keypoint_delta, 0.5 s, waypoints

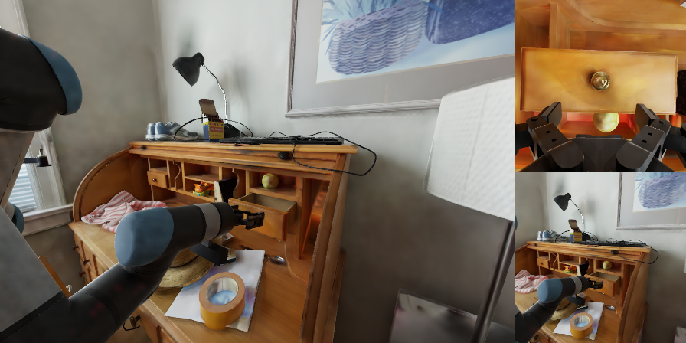R -24 209 450, 51 24 83, -85 1 52, 85. Camera 436, 0 19 98, 100 -1 0

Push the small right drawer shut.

R499513500498495502506494498
